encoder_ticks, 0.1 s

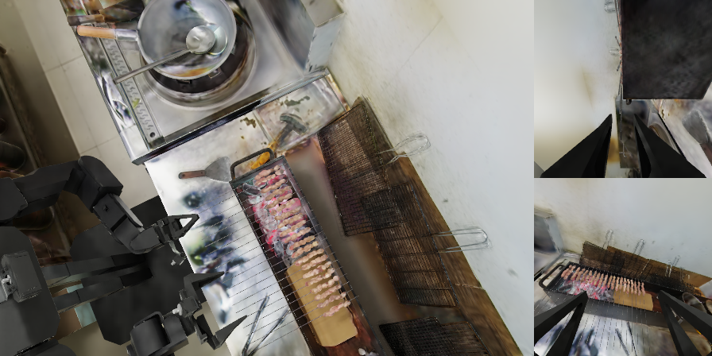R joints -91 55 83 -137 -35 -65 80, 428 -226 534, 94 -2 -33, 8 -95 29, 99. L joints 17 -14 -64 112 -68 -17 -70, 381 -3 252, 100 -1 0, 0 3 -100, 30. Camera 561 -148 1289, 7 15 -99, 89 -45 -1
1013,2668,2990,485,1654,1309,2964,99,2246,1888,1315,3326,1277,1850,1255,30

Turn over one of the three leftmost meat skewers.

1013,2668,2990,485,1654,1309,2964,99,2246,1888,1315,3326,1277,1850,1255,23
